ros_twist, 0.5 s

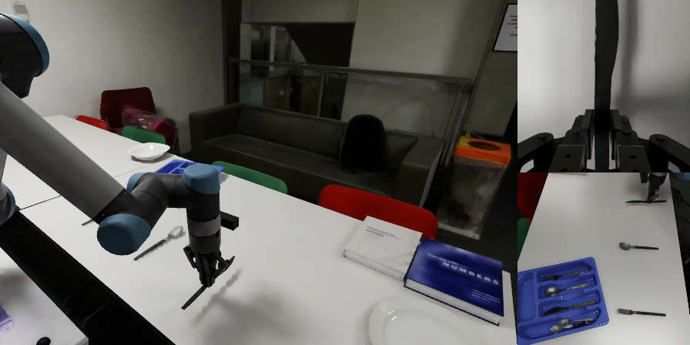R 412 -416 57, 0 0 -100, 8 -100 0, 13. Camera 10 -835 616, 75 51 -41, 57 -82 3

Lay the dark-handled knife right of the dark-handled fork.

twist: {linear: {x: 0.088, y: 0.262, z: 0.000}, angular: {x: 0.00, y: 0.00, z: -0.06}}
gripper: {position: 0.000}
